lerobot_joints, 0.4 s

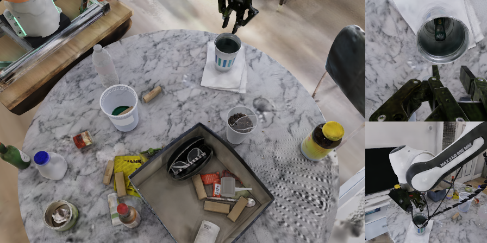R joints 42 39 -8 -85 -8 117 130, 577 359 207, 0 -24 -97, 100 -1 1, 35. Camera 914 -271 897, -29 34 -89, 76 65 0
{"j1.pos": 41.7, "j2.pos": 38.6, "j3.pos": -7.7, "j4.pos": -85.1, "j5.pos": -8.3, "j6.pos": 116.7, "j7.pos": 129.8, "grip.pos": 40}

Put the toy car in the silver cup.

{"j1.pos": 43.3, "j2.pos": 26.9, "j3.pos": -8.6, "j4.pos": -97.4, "j5.pos": -10.0, "j6.pos": 116.1, "j7.pos": 130.4, "grip.pos": 86}
